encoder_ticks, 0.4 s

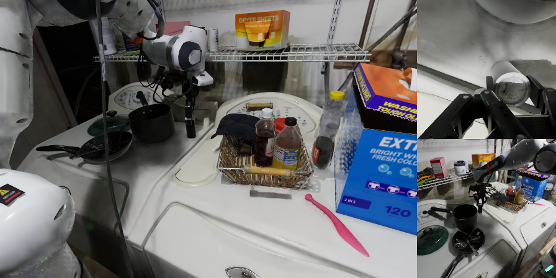R joints 11 26 -4 -100 13 123 66, 638 116 73, -8 16 -98, 90 43 0, 41. Camera -17 -358 452, 74 44 -51, 47 -88 -7
2168,2342,2004,914,2191,3442,2798,41

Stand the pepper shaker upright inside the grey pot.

2169,2305,2000,940,2182,3380,2810,1
